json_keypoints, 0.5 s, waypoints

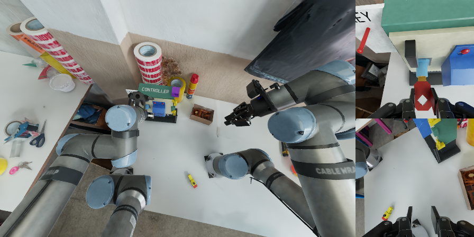R 203 -281 327, -3 55 -84, 76 -53 -37, 33. L 346 115 197, 45 -5 -89, -24 -97 -7, 27. Camera 69 6 762, 37 -13 -92, -15 -99 7
{"right": {"points": [206.1, -346.8, 427.6, 182.6, -267.2, 337.1, 222.8, -295.1, 317.5]}, "left": {"points": [291.6, 120.8, 304.1, 339.9, 92.0, 195.5, 351.3, 138.0, 198.7]}}

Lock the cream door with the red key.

{"right": {"points": [206.0, -346.9, 427.6, 182.4, -267.1, 337.2, 223.0, -295.2, 317.4]}, "left": {"points": [265.4, 130.7, 306.8, 316.3, 112.5, 199.2, 320.9, 132.1, 199.9]}}
